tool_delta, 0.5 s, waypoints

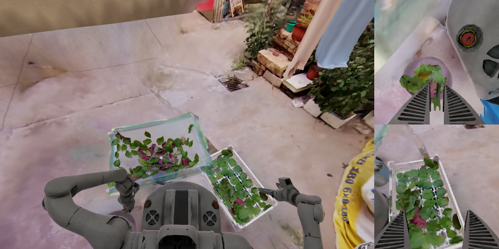R 539 1111 413, -15 82 56, 97 0 25, 119. L -372 1252 313, -17 98 -14, 87 8 -49, 27. Camera 1695, 1 77 64, 100 -1 0

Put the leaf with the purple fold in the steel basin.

R500500500500500500499 L450499646511499501498
